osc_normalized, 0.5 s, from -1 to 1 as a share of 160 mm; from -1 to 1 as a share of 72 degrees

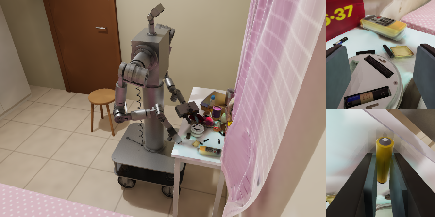R 264 -269 18, 38 28 -88, -60 80 0, 9. L 342 -133 99, 58 -75 -33, -79 -61 0, 50. Base. Camera 464 -1509 1138, -20 80 -56, 97 24 0

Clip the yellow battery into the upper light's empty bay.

[-0.012, -0.004, 0.131, 0.001, 0.007, 0.023, 1.00, 0.017, -0.013, -0.033, -0.004, 0.012, 0.005, 0.73, 0.000, 0.000, 0.000]
